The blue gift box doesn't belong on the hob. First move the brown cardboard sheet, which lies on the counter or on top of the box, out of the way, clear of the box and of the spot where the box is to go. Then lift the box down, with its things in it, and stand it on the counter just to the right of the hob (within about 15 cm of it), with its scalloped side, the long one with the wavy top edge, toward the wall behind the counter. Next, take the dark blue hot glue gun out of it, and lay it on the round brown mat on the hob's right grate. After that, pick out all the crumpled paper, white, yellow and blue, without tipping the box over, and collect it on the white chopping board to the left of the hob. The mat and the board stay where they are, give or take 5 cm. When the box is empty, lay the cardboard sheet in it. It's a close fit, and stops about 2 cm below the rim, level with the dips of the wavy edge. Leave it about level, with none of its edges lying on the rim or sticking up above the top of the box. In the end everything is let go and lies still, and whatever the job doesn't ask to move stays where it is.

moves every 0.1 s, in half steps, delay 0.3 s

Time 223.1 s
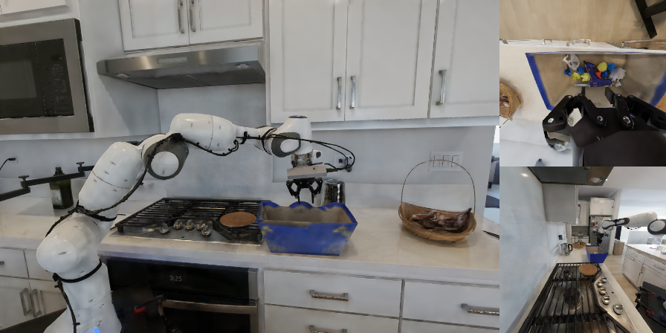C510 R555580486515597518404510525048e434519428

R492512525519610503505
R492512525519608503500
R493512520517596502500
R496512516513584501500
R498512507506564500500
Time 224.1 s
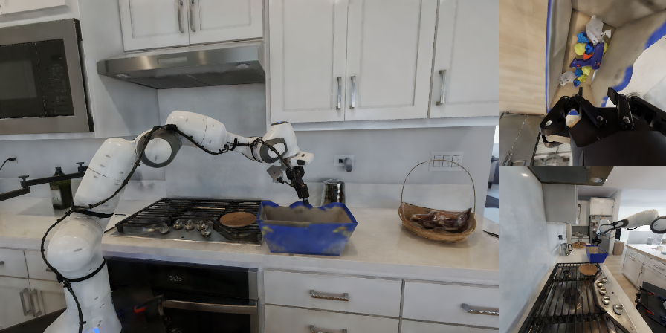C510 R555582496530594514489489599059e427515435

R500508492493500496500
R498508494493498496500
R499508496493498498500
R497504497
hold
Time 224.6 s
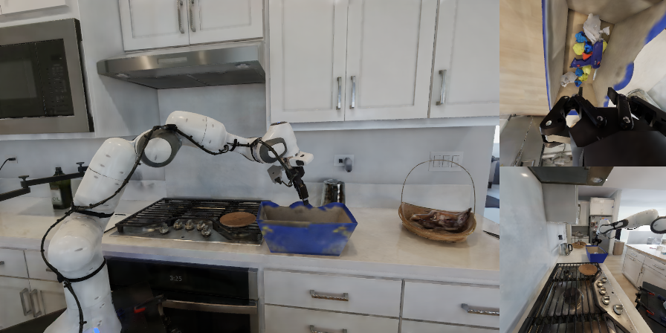C510 R556582496531594513493488599059e427515435

hold
hold
hold
hold
hold
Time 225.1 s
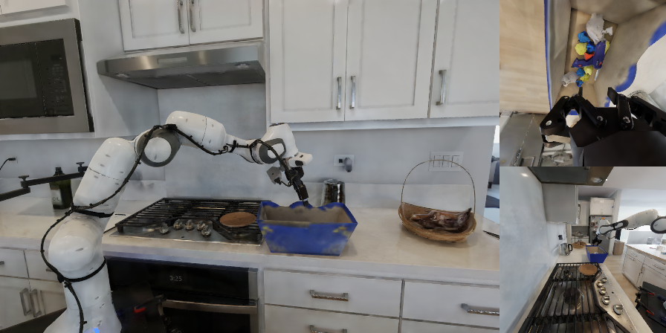C510 R555583495532594511493491599059e426515436

R482514511499498513500
R466526519498496525500
R437548537497494550494
R424564557495490569494
R444588564501490558495
R473612563504492538500
R494630549506492521500
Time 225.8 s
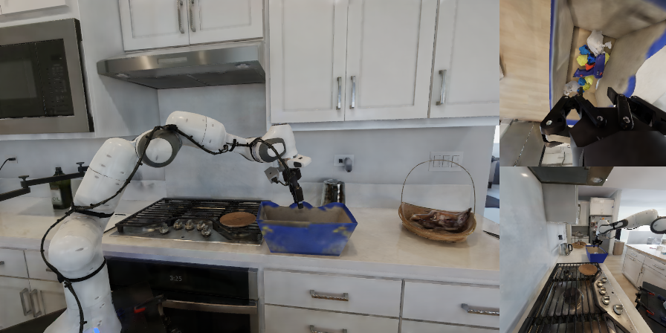C510 R547587495518598507494494600055e427516437

R499632537505494513500
R506602531508494506500
R507576527509496504500
R506544523509496504500
R503520520509496502500
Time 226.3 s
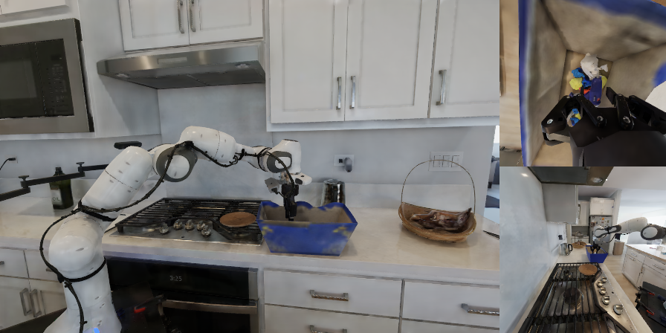C510 R540609502497600504493496600052e436528442

R503506520511496501500
R503502518511496501500
R502502516509496502500
R502504516509496502500
R501504512507496502500
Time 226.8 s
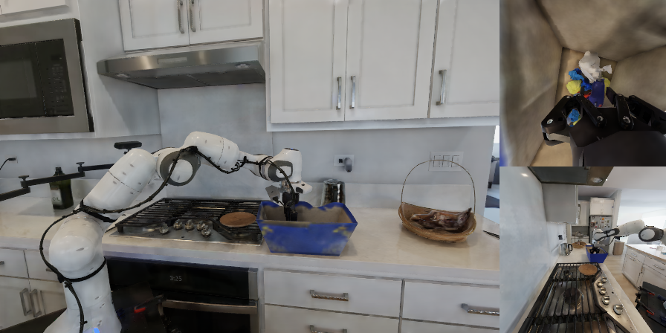C510 R541614503497600504493496600052e437530443

R502504508505498503500
R503504503
R504504501
R506502500
R505500503
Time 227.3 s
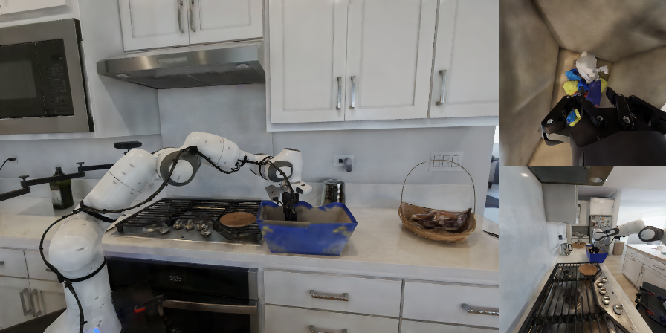C510 R540614505496600507491492599052e437531443

R505498503
R503498503
hold
hold
hold
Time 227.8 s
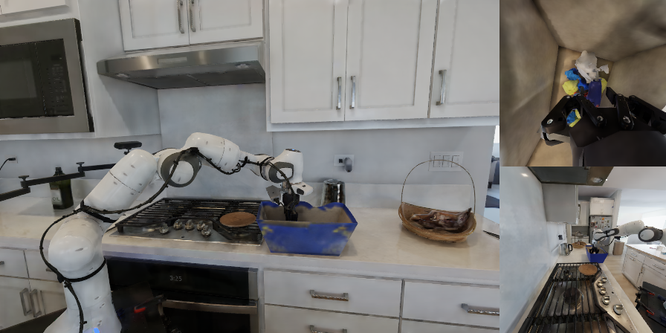C510 R541615505496600508491491599052e438531443

R497498497
R495498497
R495498497
R498500499
R498500499
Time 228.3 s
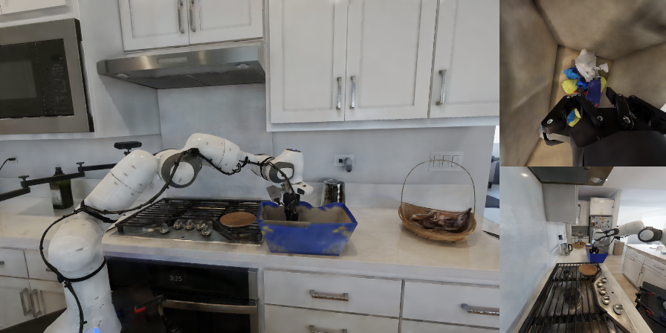C510 R541615505496600508491491599052e438532443

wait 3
R500512500
R501522502
R501534504
R502544506
R504546507
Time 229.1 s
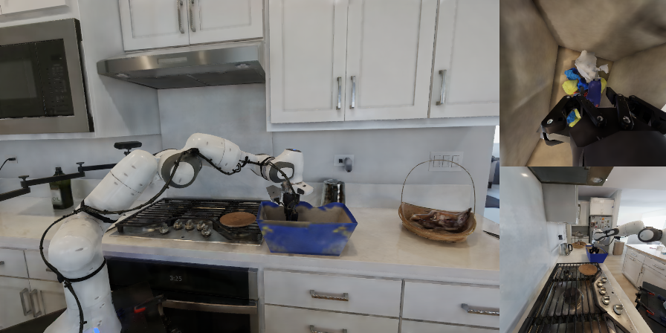C510 R541615505495600508491492599052e438532443

R506544507
R506530507
R505518505502500493500
R505508503502500493500
R505504503
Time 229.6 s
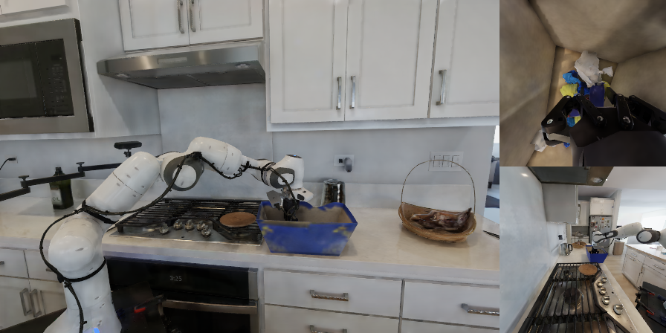C510 R540622505494600507491492599052e440534444

R502504501501500496460
R500504500501500496460
R499502498501500498460
R495504497499500498461
R495504497500500500464
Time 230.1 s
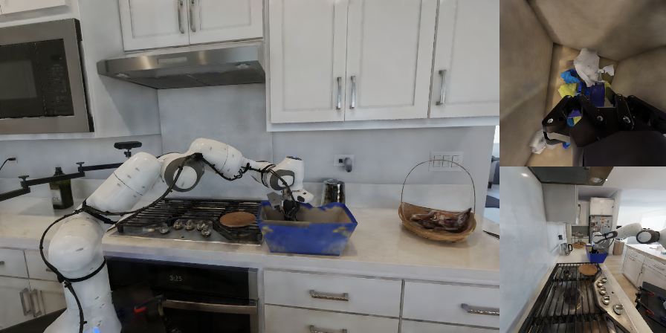C510 R541623506495600508491492599044e440535444

R495504497500500500464
R495504497498500501464
R495504497
R495504497
R495504497
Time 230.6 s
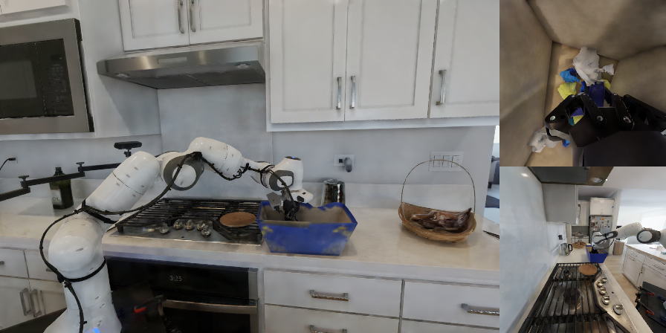C510 R542623506497600509491491599036e439534444

R495504497
R495504497
R495504497
R497504497
R497504497
R497504497
R497504497
R497504497
R497504497
R503486497
R509468496
R515446496
R523426494
R526394495
R528372495497500495490
R523352494496500493490
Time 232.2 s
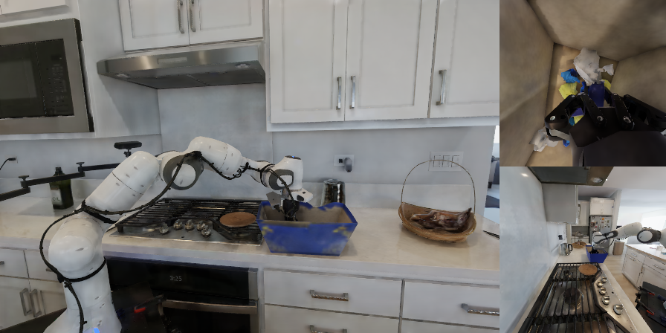C510 R541621505496600508491492599036e439533443

R516340492494500491490
R512342489492500492490
R511348487491500490490
R512376489492502492490
R512404489494504493490
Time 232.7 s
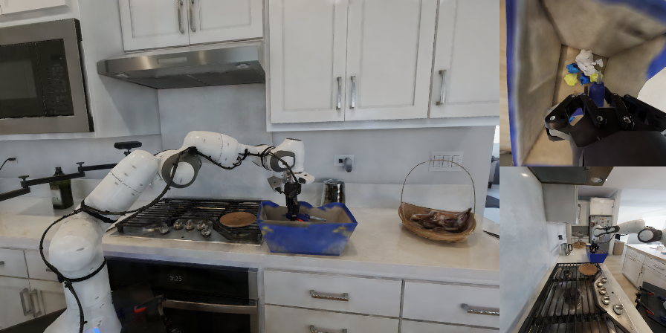C510 R543601505497600507490493599036e438532443

R514438490495504495490
R516464492497504495490
R517480495497504495490
R517488495497504497490
R515486496497504497490
